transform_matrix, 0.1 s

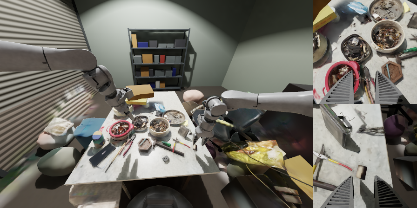R 437 -271 79, 3 0 -100, -9 -100 0, 52. L 525 212 252, 36 -12 -93, -62 -77 -14, 54. Base. Camera 47 26 665, 84 0 -54, 0 -100 0
right matrix: 0.996 -0.088 0.030 0.437 -0.088 -0.996 -0.001 -0.271 0.030 -0.002 -1.000 0.079; gripper: 0.052
left matrix: 0.697 -0.621 0.358 0.525 -0.624 -0.772 -0.124 0.212 0.353 -0.137 -0.926 0.252; gripper: 0.054
base: 0.000 0.000 0.000

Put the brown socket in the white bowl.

right matrix: 0.991 -0.124 0.040 0.444 -0.125 -0.992 0.002 -0.269 0.039 -0.007 -0.999 0.082; gripper: 0.048
left matrix: 0.697 -0.621 0.358 0.525 -0.624 -0.772 -0.125 0.212 0.354 -0.136 -0.925 0.253; gripper: 0.055
